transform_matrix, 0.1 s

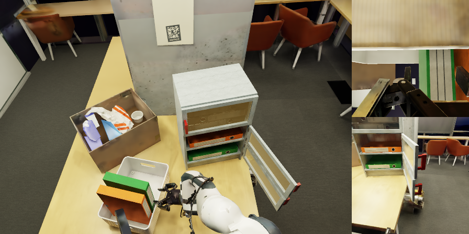R 508 428 199, 20 87 -45, -97 23 0, 65. Camera 5 207 1389, 66 10 -74, 7 -99 -7
matrix: -0.098 -0.974 0.203 0.508 -0.434 0.225 0.872 0.428 -0.895 -0.003 -0.445 0.199; gripper: 0.065

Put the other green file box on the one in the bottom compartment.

matrix: -0.090 -0.978 0.189 0.499 -0.425 0.209 0.881 0.436 -0.901 -0.001 -0.434 0.203; gripper: 0.064
